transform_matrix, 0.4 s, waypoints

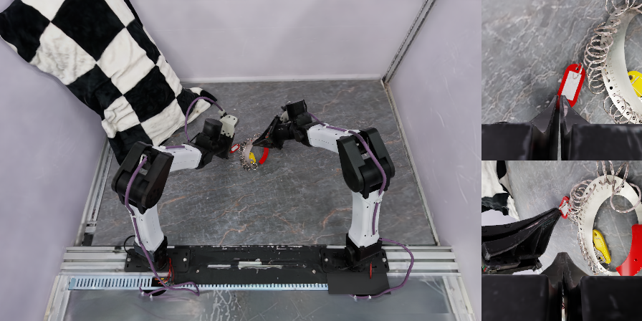R 397 -11 67, 31 75 -59, -24 -54 -81, 0. L 403 90 21, 64 -41 -65, -51 -86 4, 0. Camera -167 14 956, 48 3 -88, 1 -100 -3
right matrix: 0.920 -0.244 0.307 0.397 -0.392 -0.535 0.748 -0.011 -0.018 -0.809 -0.588 0.067; gripper: 0.000
left matrix: 0.575 -0.509 0.641 0.403 -0.306 -0.860 -0.409 0.090 0.759 0.039 -0.650 0.021; gripper: 0.000

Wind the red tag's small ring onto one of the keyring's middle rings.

right matrix: 0.919 -0.244 0.309 0.397 -0.393 -0.532 0.750 -0.011 -0.018 -0.811 -0.585 0.067
left matrix: 0.597 -0.499 0.628 0.394 -0.345 -0.867 -0.361 0.108 0.724 -0.001 -0.690 0.017
